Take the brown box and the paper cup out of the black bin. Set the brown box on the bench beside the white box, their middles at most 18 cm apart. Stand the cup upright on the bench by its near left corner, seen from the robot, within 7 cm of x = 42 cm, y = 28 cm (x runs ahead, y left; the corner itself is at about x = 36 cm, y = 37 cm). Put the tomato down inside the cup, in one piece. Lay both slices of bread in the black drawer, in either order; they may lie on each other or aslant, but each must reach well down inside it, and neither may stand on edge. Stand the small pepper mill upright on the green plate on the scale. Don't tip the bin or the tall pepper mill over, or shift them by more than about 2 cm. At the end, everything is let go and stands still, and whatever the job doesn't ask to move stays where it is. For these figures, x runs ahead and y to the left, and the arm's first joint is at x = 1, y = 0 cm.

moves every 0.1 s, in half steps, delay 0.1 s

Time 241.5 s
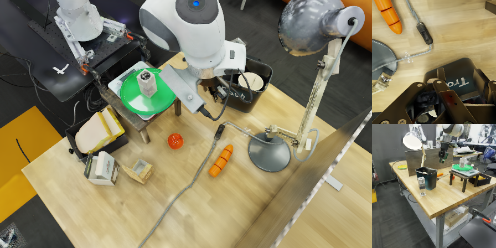C563 R517650349516597516438497578042e413547402

R557498565512464482500
R561496567512464480500
R561496563512464480500
R561494559512466480500
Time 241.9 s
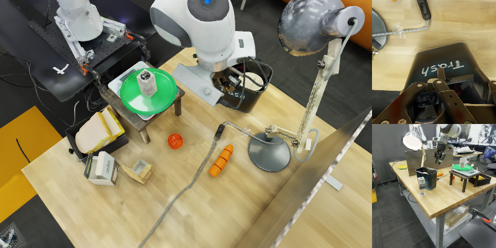C563 R524651358519596522425500567042e414549401

R547494543510474484500
R543494539510478486500
R539494535510480488500
R537494535510480488500
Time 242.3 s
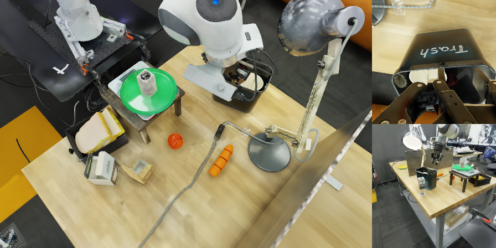C563 R530651364522594527418503557042e415551400

R535492533510482490500
R531492531510484492500
R527492529508484492500
R525492530508484494500
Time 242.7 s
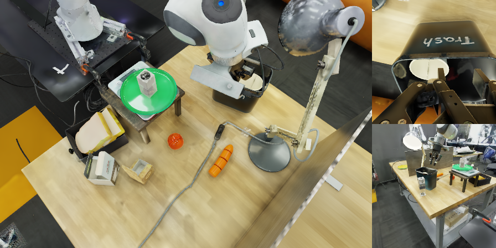C563 R534651366524593529415505552042e416553399

R521490530508484494500
R521490528508486494500
R514490524508488496500
R510492520508490496500
